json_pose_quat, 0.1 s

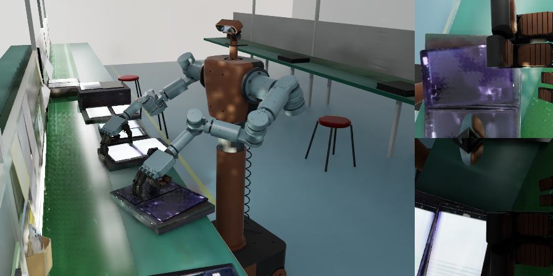R 514 -220 142, -44 8 -90, -86 27 44, 111, tips -77 -53 120, -109 -178 111, -84 -190 108, -14 -82 62, 5 -92 52. L 562 230 142, -41 -17 -89, 78 44 -44, 111, tips -79 59 117, -102 181 109, -79 196 103, -12 83 62, 8 92 54. Base. Camera 1195 1519 858, -53 -77 -34, -82 57 0
{"right": {"position": [0.514, -0.220, 0.142], "rotation": [0.157, 0.581, -0.781, -0.167], "gripper": 0.111, "thumb": [-0.077, -0.053, 0.120], "index": [-0.109, -0.178, 0.111], "middle": [-0.084, -0.190, 0.108], "ring": [-0.014, -0.082, 0.062], "little": [0.005, -0.092, 0.052]}, "left": {"position": [0.562, 0.230, 0.142], "rotation": [0.140, -0.494, -0.838, 0.183], "gripper": 0.111, "thumb": [-0.079, 0.059, 0.117], "index": [-0.102, 0.181, 0.109], "middle": [-0.079, 0.196, 0.103], "ring": [-0.012, 0.083, 0.062], "little": [0.008, 0.092, 0.054]}, "base": [0.000, 0.000, 0.000]}

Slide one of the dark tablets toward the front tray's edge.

{"right": {"gripper": 0.113, "thumb": [-0.076, -0.053, 0.120], "index": [-0.108, -0.177, 0.112], "little": [0.005, -0.092, 0.053]}, "left": {"rotation": [0.139, -0.495, -0.838, 0.182], "gripper": 0.113, "thumb": [-0.078, 0.059, 0.117], "index": [-0.101, 0.180, 0.109], "middle": [-0.079, 0.196, 0.104], "ring": [-0.012, 0.082, 0.061]}, "base": [0.000, -0.001, -0.005]}
